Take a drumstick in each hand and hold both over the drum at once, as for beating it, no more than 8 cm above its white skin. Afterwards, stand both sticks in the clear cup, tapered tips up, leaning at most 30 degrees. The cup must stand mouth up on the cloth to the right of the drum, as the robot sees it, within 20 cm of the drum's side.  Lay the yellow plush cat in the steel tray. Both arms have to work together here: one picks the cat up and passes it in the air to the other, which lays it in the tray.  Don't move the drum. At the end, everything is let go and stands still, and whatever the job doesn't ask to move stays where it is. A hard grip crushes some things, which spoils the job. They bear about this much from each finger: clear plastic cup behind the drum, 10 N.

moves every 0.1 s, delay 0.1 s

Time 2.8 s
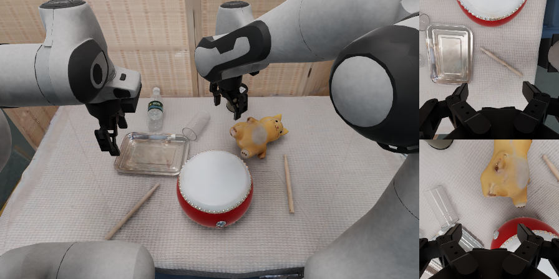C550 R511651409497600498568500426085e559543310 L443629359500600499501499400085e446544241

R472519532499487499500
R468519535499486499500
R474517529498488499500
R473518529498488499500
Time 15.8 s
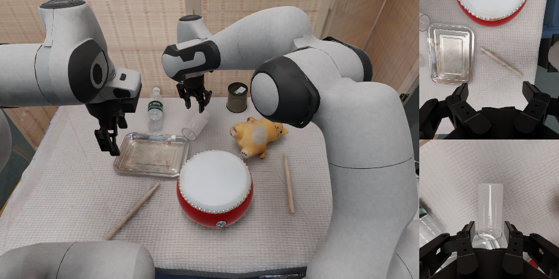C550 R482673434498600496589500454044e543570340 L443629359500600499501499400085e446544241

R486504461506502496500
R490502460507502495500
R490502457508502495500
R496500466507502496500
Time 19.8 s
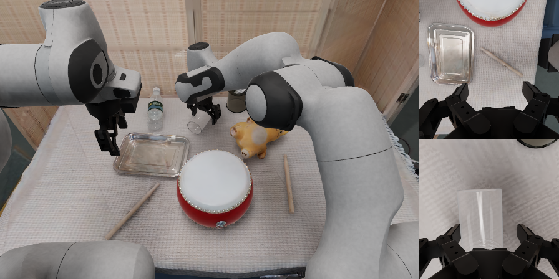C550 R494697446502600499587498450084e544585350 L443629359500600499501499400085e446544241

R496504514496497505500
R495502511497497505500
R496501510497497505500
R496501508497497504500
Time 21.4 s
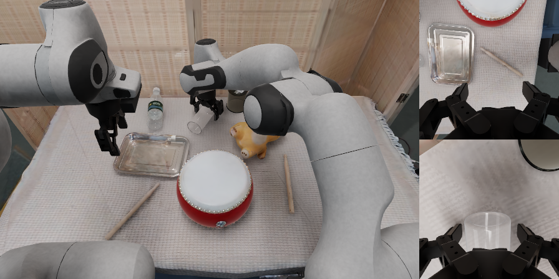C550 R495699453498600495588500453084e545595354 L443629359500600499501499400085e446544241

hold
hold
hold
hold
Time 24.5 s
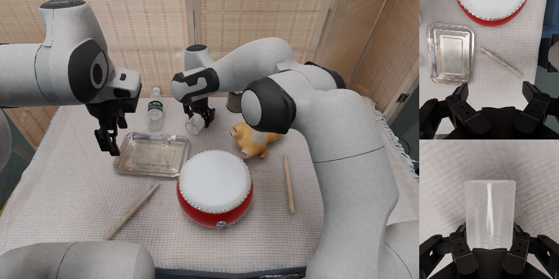C550 R487699440498600494588499452060e542586350 L443629359500600499501499400085e446544241

R496498484
R497493488
R497489490
R498479493
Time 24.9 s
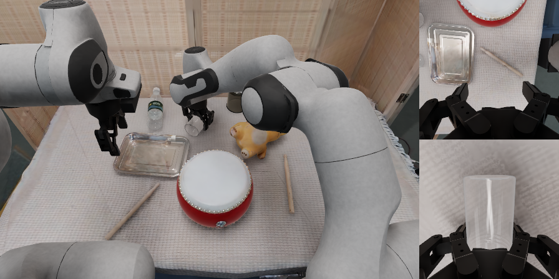C550 R486698438498600494588499452060e542584348 L443629359500600499501499400085e446544241

R499472494
R502459497
R505449499
R507437501
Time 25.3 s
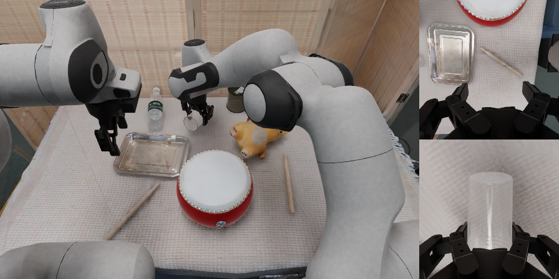C550 R486688440498600496587500452060e543579346 L443629359500600499501499400085e446544241

R508430504
R505448502
R502471500
R500492497499497501500
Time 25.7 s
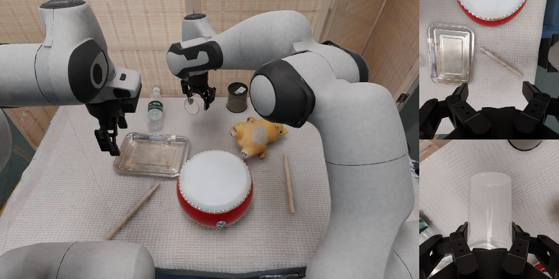C550 R488669442498600497587500450060e545573343 L443629359500600499501499400085e446544241

R499505496499496501500
R499507496498496501500
R499507496499497501500
R500505497499497501500
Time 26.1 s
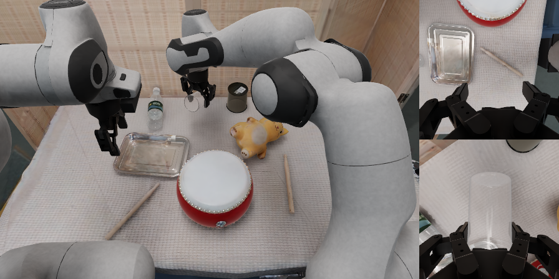C550 R488670441498600496587499451060e545573343 L443629359500600499501499400085e446544241

R500503499
hold
hold
hold
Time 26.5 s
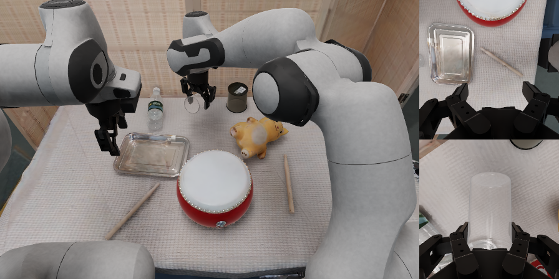C550 R488671440497600494588500453060e546573343 L443629359500600499501499400085e446544241

hold
hold
hold
hold
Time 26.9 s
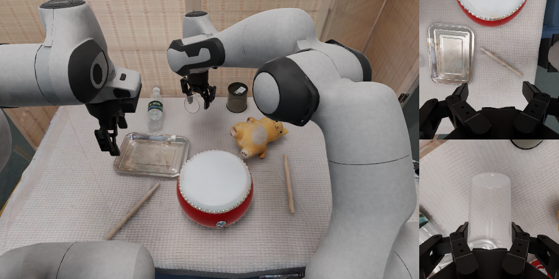C550 R488671440497600494588500453060e546573343 L443629359500600499501499400085e446544241

hold
hold
R510484487497503504500
R519469473492506508500
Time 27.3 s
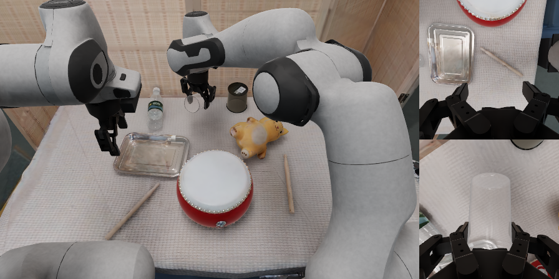C550 R488671441497600495588500453060e548571343 L443629359500600499501499400085e446544241

R527455459489508512500
R534444448486509514500
R537442441485509515500
R538445437485509515500
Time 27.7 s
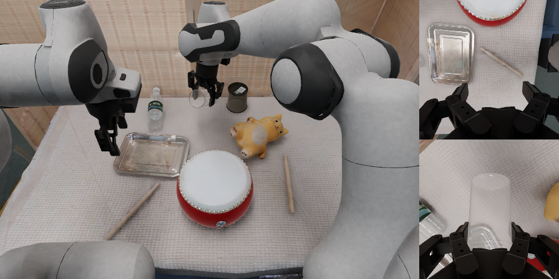C550 R496658433483597485583506445060e555563338 L443629359500600499501499400085e446544241

R536458440486508513500
R534469444487507512500
R529478451489506511500
R528485454489506511500
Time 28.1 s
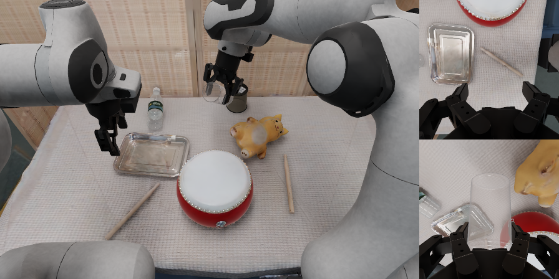C550 R507647420470592475578508438060e563552328 L443629359500600499501499400085e446544241

R530488456489507511500
R530489457489507511500
R533491458490507511500
R534491458490507511500
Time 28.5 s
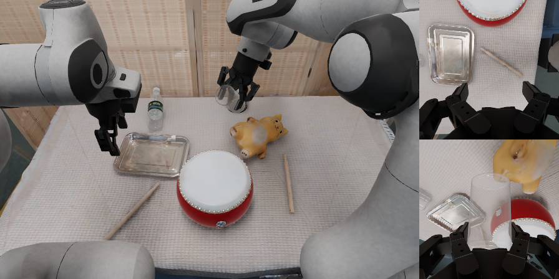C550 R517645410460586468573509432060e568548322 L443629359500600499501499400085e446544241

R535492458490507511500
R535493458490507512500
R533494457491507512500
R531495459491507512500
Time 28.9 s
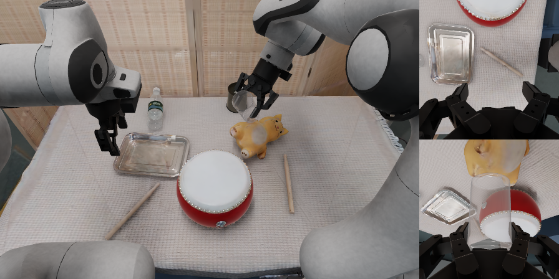C550 R529645401450578462568508427060e572545317 L443629359500600499501499400085e446544241

R527498457491507512500
R524501456490508513500
R519503459491508512500
R515508459491508512500
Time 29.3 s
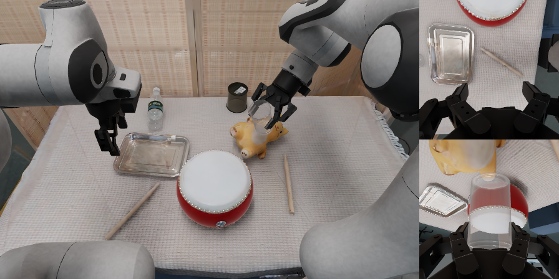C550 R539648390441569458563507422060e575544314 L443629359500600499501499400085e446544241

R511511458491508513500
R508511460491508512500
R505514460491508512500
R503517461492508513500
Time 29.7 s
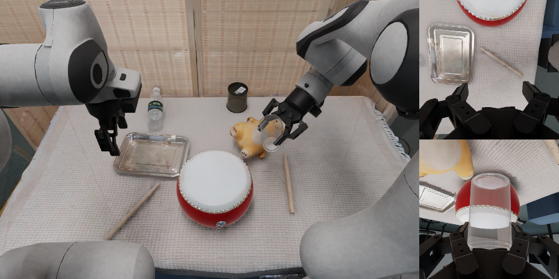C550 R544654380432559456557505418060e577543313 L443629359500600499501499400085e446544241

R501520461492508513500
R501523461491508513500
R501525463490508513500
R500526465490509514500
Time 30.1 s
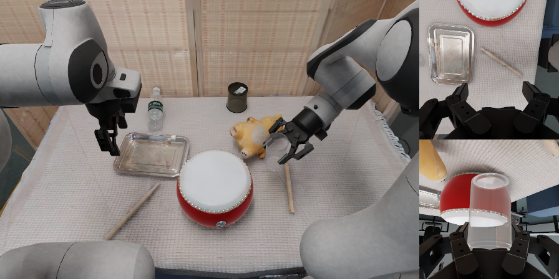C550 R546662367425549455552502415060e580544314 L443629359500600499501499400085e446544241

R500530470491509513500
R500531475493508512500
R499528483494507510500
R498527493496506507500
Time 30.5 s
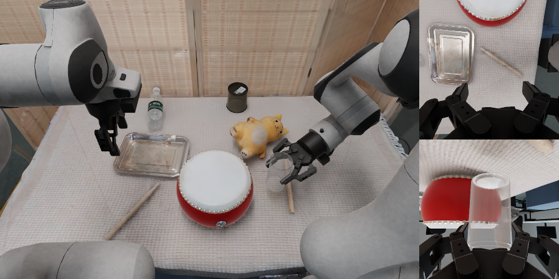C550 R548671357419538456548500412060e584548319 L443629359500600499501499400085e446544241

R497524500498504504500
R497521504499504503500
R497517506500503502500
R497514507500503502500
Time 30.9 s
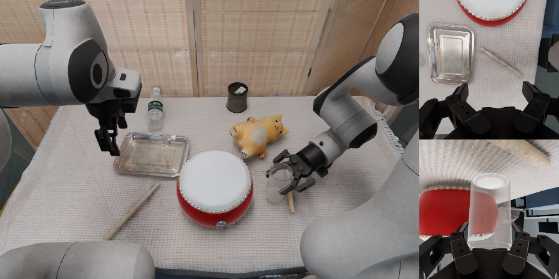C550 R548678355417535456547499412060e587551324 L443629359500600499501499400085e446544241

R498510508500503502500
R498510509500503502500
R497510509500503502500
R497511509500503502500
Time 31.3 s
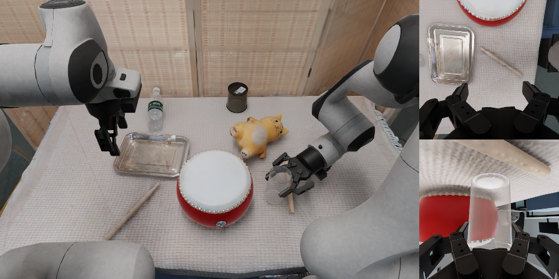C550 R548681355417535456546499411060e588553326 L443629359500600499501499400085e446544241

R497511508500503502500
R497509508500503502500
R497506508500503502500
R497504508500503502500
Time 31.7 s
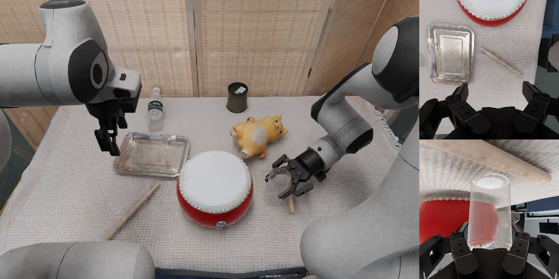C550 R548683355417535456546499411060e588554328 L443629359500600499501499400085e446544241

R497502509500503502500
R497502509501503502500
R498502507
R499502504
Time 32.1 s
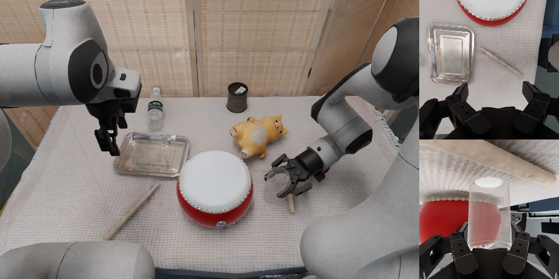C550 R547683357416534458544500410060e589555329 L443629359500600499501499400085e446544241

R500502501
hold
hold
R499498499
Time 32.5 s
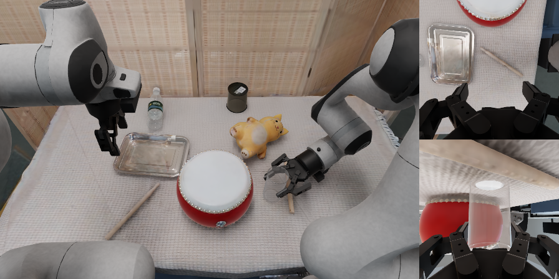C550 R547684357415534459544500410060e589556330 L443629359500600499501499400085e446544241

R500498500
R500498500
R500498500
R500498499
R500498499
R500498499
R500498499499500500525
R500498499499500500525
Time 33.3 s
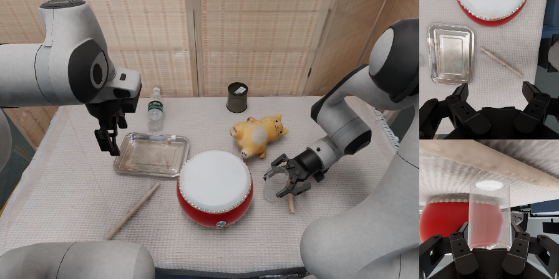C550 R547684357415534459544500410060e589556330 L443629359500600499501499400085e446544241

R500498499500500500524
R500498499500500500513
hold
hold
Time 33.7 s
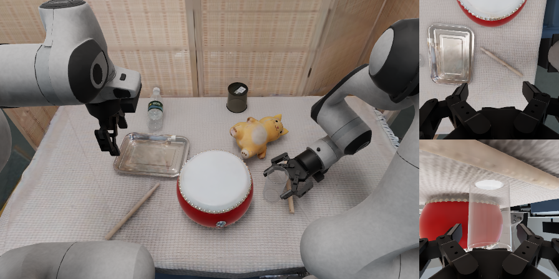C550 R547684357415534459544500410084e589556329 L443629359500600499501499400085e446544241

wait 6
R513493505497503497500
R525487511495507494500
R536481516493510491500
R531483514494508492500
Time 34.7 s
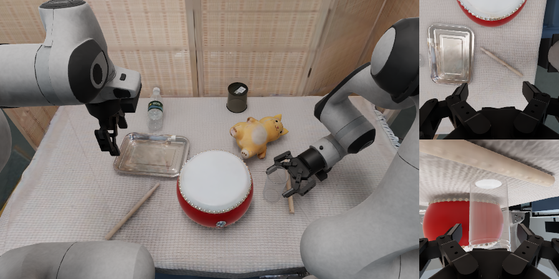C550 R551682359415536462539496408084e589554327 L443629359500600499501499400085e446544241

R529483515492510490460
R528484515490512488460
R523488516488514485460
R518490517487516484470
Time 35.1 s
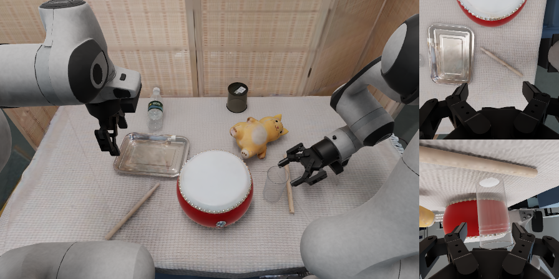C550 R559676365414542470527486405055e588550322 L443629359500600499501499400085e446544241

R514494517487518483485
R510496516487519482500
R507497514487520482500
R506497513487520482500
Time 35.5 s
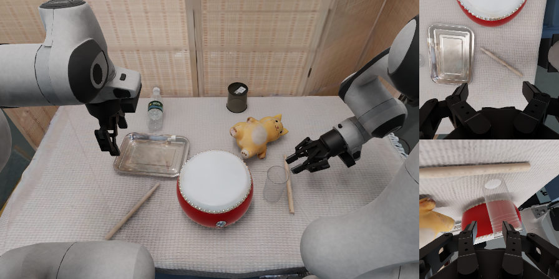C550 R564673371418553479506471404040e585546316 L443629359500600499501499400085e446544241

R506496514488520482500
R507496514488520482500
R508496515488520482500
R508496515488520482500
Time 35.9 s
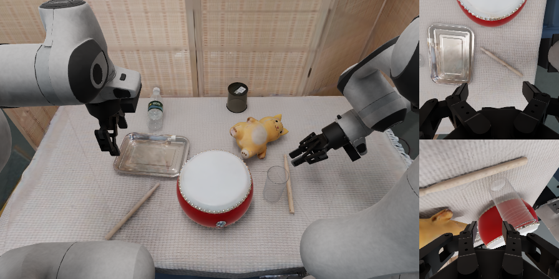C550 R566671376424564487482461409040e581542309 L443629359500600499501499400085e446544241

R508497514488520482500 L500509498499493503460
R508497513488520482500 L500519497497487507460
R509499510487519482500 L499528496496481510460
R509501508487519481500 L498533497495478512472
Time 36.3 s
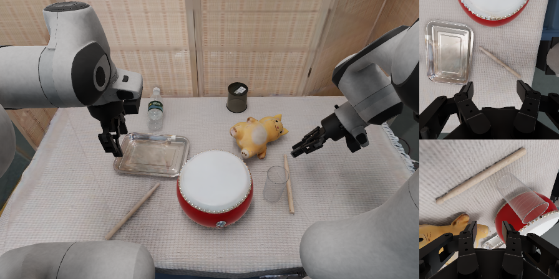C550 R568668382433574494458456421040e578540304 L444632357497600496511497401053e447544242

R509504505487518481500 L496535500495478513487
R507505504487518480500 L494536502495477513500
R506507502487518480500 L494536503495477513500
R504508501487518480500 L495535503495477513500
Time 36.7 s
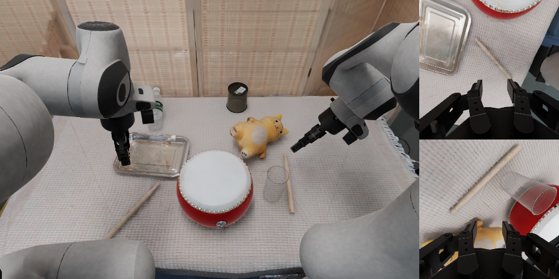C550 R570668385446584496436456437040e575539300 L444642354487599489534494406040e451542247

R503510500487518481500 L495535503495478513500
R503512499488518481500 L496535503495478513500
R502514497488518481500 L496535503495478513500
R501516496489518481500 L497535504495478512500
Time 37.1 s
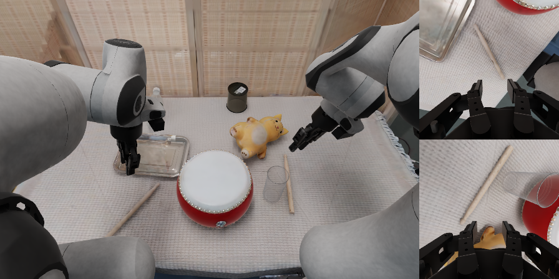C550 R570670385460591493419461456040e573538299 L443651352479596479555494417040e454539257

R499517494489518481500 L498536505495479511500
R498519494489518481500 L498537507495480511500
R497520493489517481500 L499539508496482509500
R497522494489517482500 L500542509496485508500
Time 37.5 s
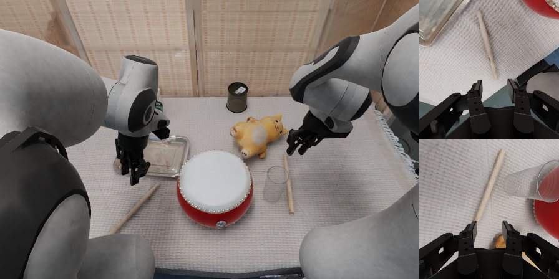C550 R569674382475596487406473477040e572538299 L442661350474592470572497431040e454537269

R496523495490517483500 L501544509497488506500
R497524498491515485500 L501543509498491504500
R497523500492512487500 L501538510498494503500
R498521502494510489500 L501532510499496502500
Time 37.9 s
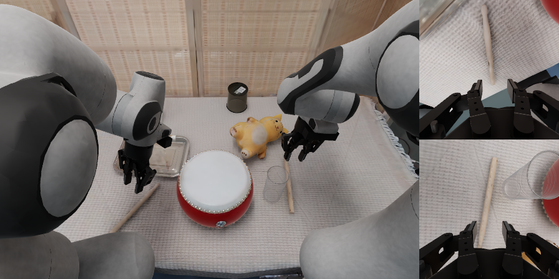C550 R568678379487597481401486496040e571539301 L442672350473590464579499438040e452536282

R498519504495508491500 L501526510
R499516507496506492500 L502522510
R499514508497504493500 L501519510
R499512508497503494500 L501517510
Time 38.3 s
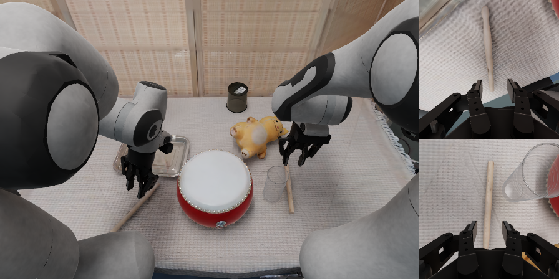C550 R568681377492597477400493504040e571539304 L442678350473589463580499440040e450537289

R499512508497503494500 L501516510
R498511507497503495500 L501515509
R498511507497503495500 L501515509
R498510507497502495500 L501514509
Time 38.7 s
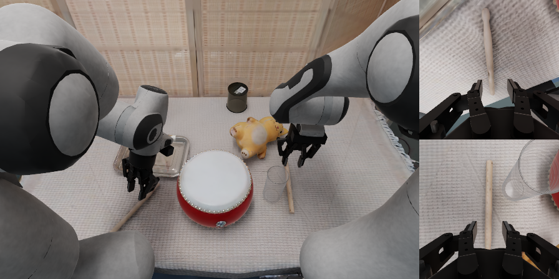C550 R567682377494597476400496509040e571540305 L442681350473589463580499440040e449537292

R499509507497500496500 L501511509
R499508507498500497500 L501509509
R500508507498499497500 L501507509
R500508507498499497500 L501506509
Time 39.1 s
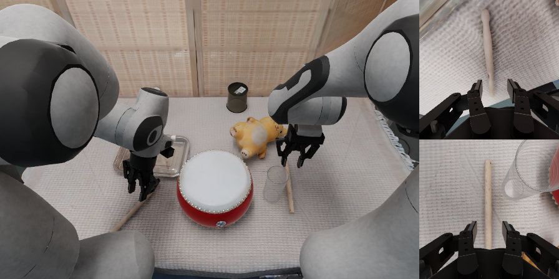C550 R567682378496597475400498510040e571540307 L442682350473589463580499440040e449538294

R499507506 L501506509
R498506504 L501506507
R499503502 L502505505
L501503503
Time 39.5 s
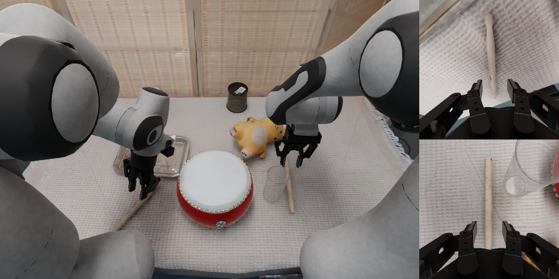C550 R567685379498596473400500509040e571541309 L442684352473589464580500440040e448538296

R501498499
R501497499
R501497499 L499498499
R501497499 L499498499
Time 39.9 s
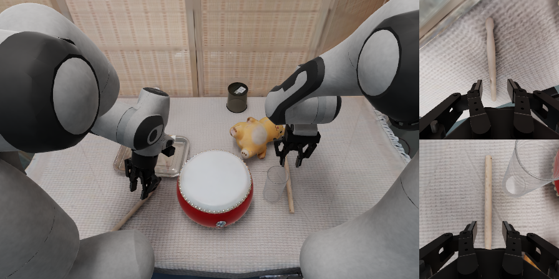C550 R567685379498596473400500509040e571542310 L443685353473589463580499440040e447538298

R501497499 L499498499
R501497499 L499498499
R501497499 L499498498
R501497498 L499498498
R501497498 L499498498
R501498498 L499498498
R501499498 L499498498
R501500498 L499498498
R501501498 L499498498
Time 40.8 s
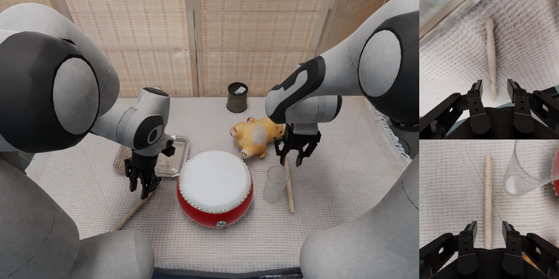C550 R567684380498596474400500509040e571541309 L443685353473589463580499440040e447538298

R501501497 L499498498
R501501498 L500498498
hold
hold
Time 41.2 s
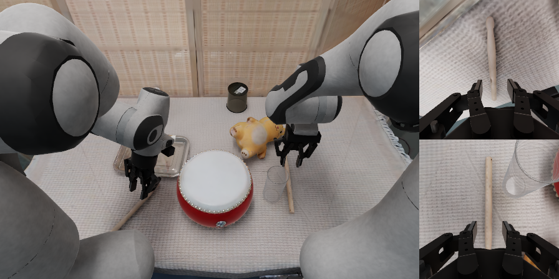C550 R567684379498596473400500509040e571541309 L442684352473589464580500440040e448538297

hold
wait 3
R500513500 L501513501
R500526500 L501525501
R499538500 L501537502
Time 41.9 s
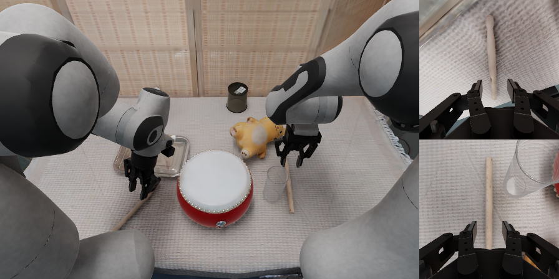C550 R567685378498597474400500509040e571542310 L442684352472589465580501440040e447539298

R499547501 L502547502
R499544502 L503545502498498498500
R499537504 L503539502497498498500
R500526505 L502527504497498498500
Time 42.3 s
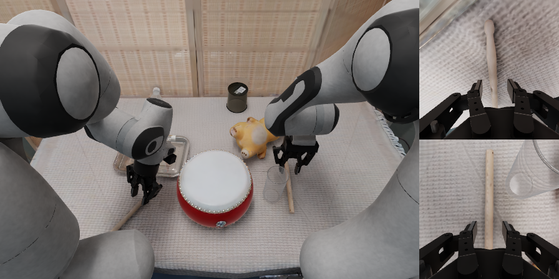C550 R567695377498597474400500508040e571544315 L442694351471589465580502439040e445541305

R500516507 L501517507
R500510509 L501511509
R500507509 L500508509
R500507509 L500508508
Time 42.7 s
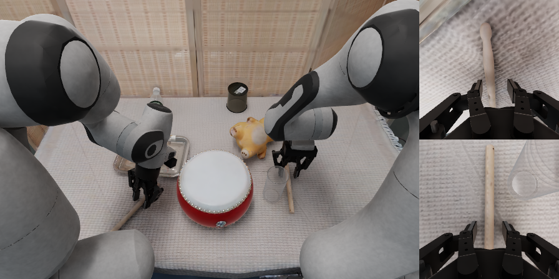C550 R567697377498597474400500508040e572546318 L443696351472589464580500440040e443542309

R499507508 L500508507
R499507505500500500460 L501509506499499499460
R498506503500500500460 L502508504499499499460
R498504501500500500461 L502506502500500500461
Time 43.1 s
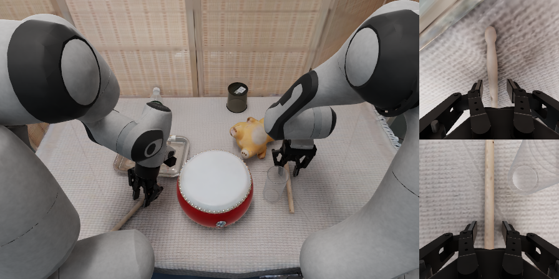C550 R567698379498597474400500509025e572546320 L442697352473589463580500440023e443543310

R499501500500500500475 L502503501500500500476
R500500498500500500485 L502501500500500500485
R500500498500500500485 L501501500500500500485
R500500498500500500485 L501501500500500500485
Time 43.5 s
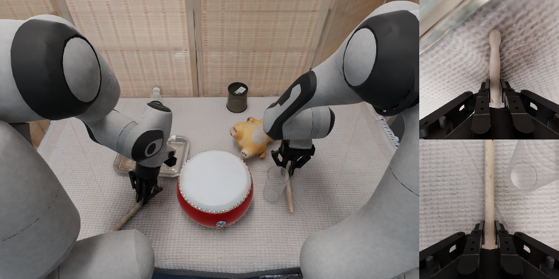C550 R567698379498597474400500509015e572547320 L442698353473589463580500441015e442544312

R500500498
R500500498
R500500498
R500500498
R500495498 L501497500
R500491498 L501492500
R500481498 L501482500
R500471498 L501472500
R500454498 L501455500
R500439497 L500440497
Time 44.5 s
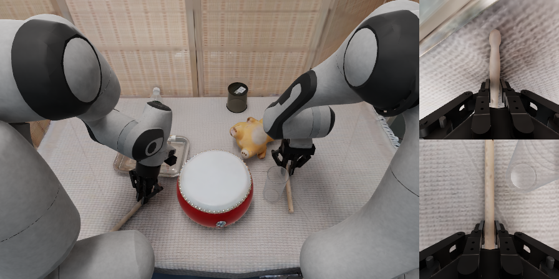C550 R567696379498597474400500509015e571545317 L443696354474589463581500442015e444542309

R499422497 L498423496
R498412495 L497414494
R497430494 L497430492501503500490
R494430492 L499431490501503500490
